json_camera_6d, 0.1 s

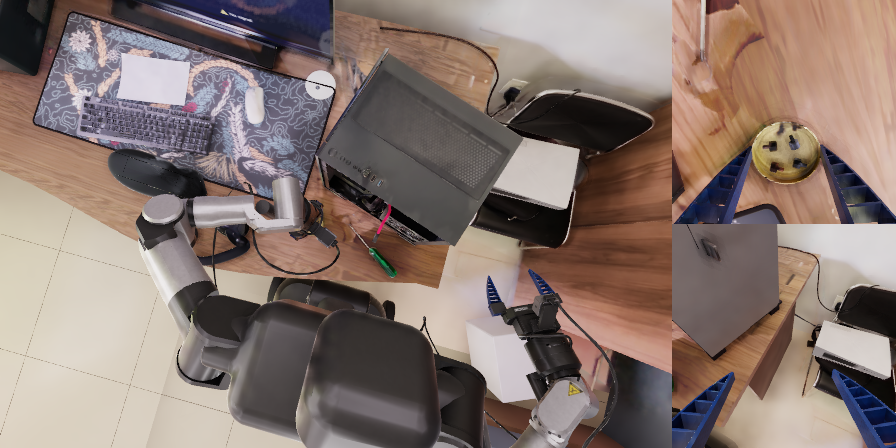R 451 140 868, -12 -77 62, 99 -17 -1, 102. L -77 1 1067, 14 16 98, -60 80 -5, 69. Camera 1076, 0 -6 -100
{"right": {"position": [0.451, 0.140, 0.868], "rotation": [-0.110, -0.612, -0.783, 0.986, -0.166, -0.009], "gripper": 0.102}, "left": {"position": [-0.077, 0.001, 1.067], "rotation": [0.789, 0.579, -0.206, -0.599, 0.799, -0.050], "gripper": 0.069}}

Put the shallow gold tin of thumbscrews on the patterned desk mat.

{"right": {"position": [0.451, 0.140, 0.868], "rotation": [-0.110, -0.612, -0.783, 0.986, -0.166, -0.009], "gripper": 0.102}, "left": {"position": [-0.077, 0.001, 1.062], "rotation": [0.789, 0.578, -0.208, -0.599, 0.799, -0.051], "gripper": 0.060}}
